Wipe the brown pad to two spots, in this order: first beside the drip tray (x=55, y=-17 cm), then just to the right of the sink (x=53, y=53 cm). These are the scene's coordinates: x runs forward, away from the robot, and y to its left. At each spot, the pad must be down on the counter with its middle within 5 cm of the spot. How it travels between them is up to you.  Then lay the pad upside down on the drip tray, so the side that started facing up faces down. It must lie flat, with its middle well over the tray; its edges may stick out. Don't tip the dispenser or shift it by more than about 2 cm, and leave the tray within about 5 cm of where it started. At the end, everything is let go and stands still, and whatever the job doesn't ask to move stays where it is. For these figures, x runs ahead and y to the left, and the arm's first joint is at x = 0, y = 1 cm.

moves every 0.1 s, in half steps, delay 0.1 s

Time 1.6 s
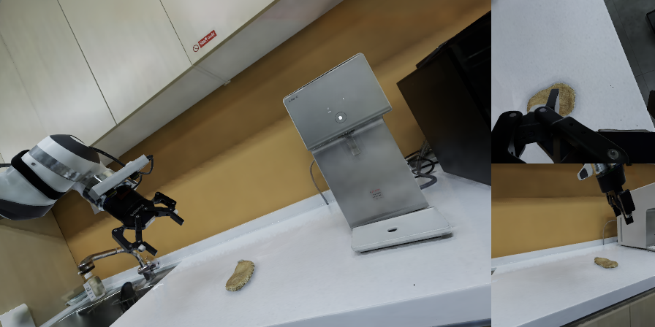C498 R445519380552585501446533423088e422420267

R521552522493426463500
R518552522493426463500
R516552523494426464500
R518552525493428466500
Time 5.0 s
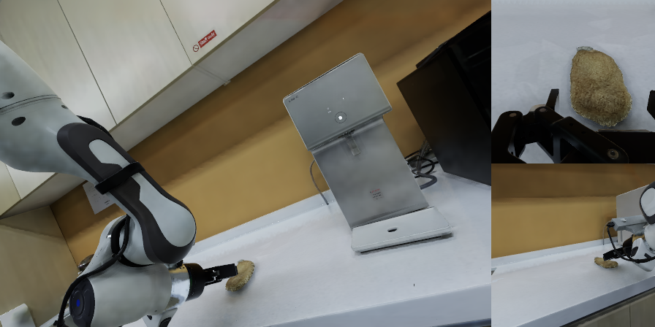C498 R457555402533545583593500463088e433425296

R525538529
R519538529
R515534527
R512528522
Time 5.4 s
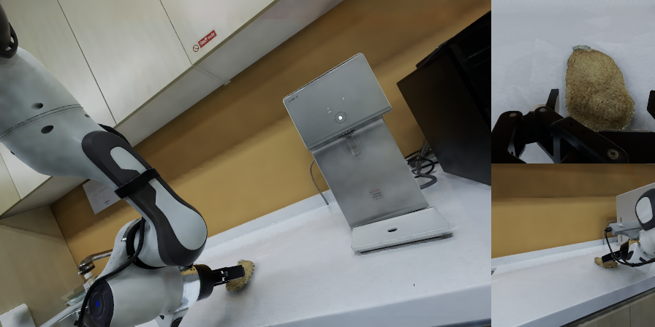C498 R460560406534545583593501462088e435427301

R511524517
R510522513
R508520512
R508518512
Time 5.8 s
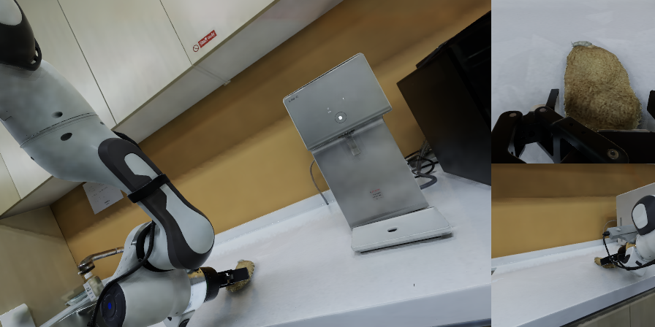C498 R461563408534545583593501462088e437429306

R508518512
R505512509
R505508506
R503504503
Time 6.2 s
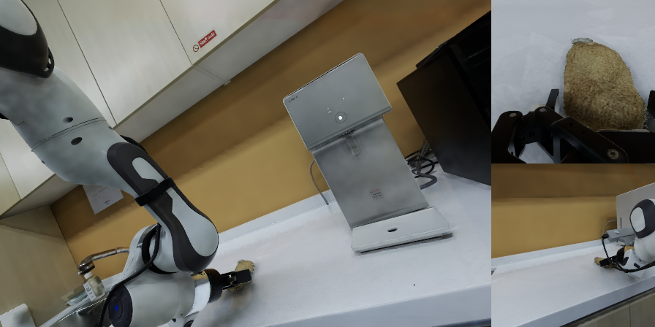C498 R461565410533546582593501462088e438431308

hold
hold
hold
hold
R501500499499500499467
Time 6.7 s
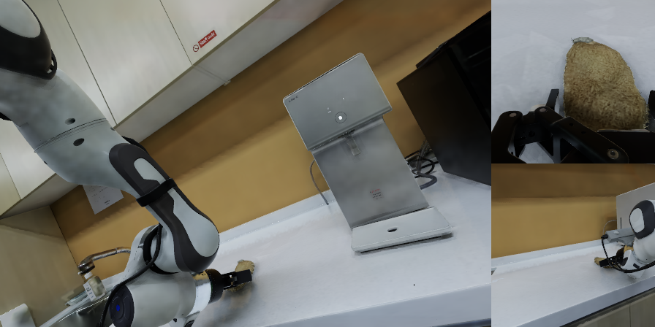C498 R461565410534546582593501462088e438431308

R501500499499500499467
R501500499499500499470
R501500499499500499480
R501500499500502500489
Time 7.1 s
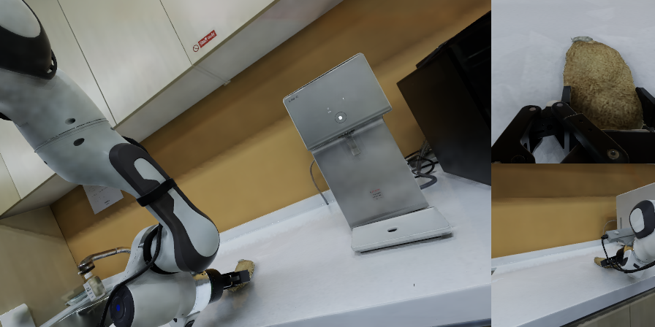C498 R462565410534545582593500462066e438431308

R501500499500502500489
R501500499500502500489
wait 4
R510496493497504503490
R519492488494506503490
R543490476493510504490
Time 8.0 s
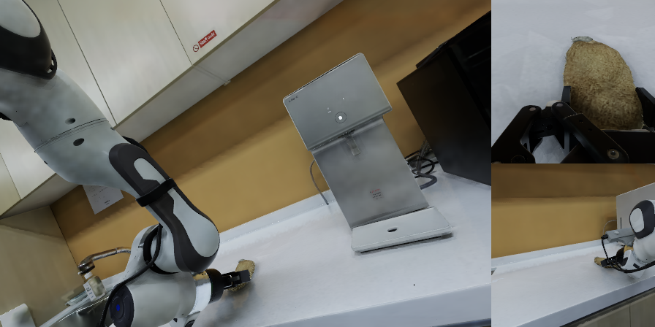C498 R462565410535546582592500461066e439431308

R562490464490514504490
R591490445491520503490
R610490432494526503490
R618492424497528503490
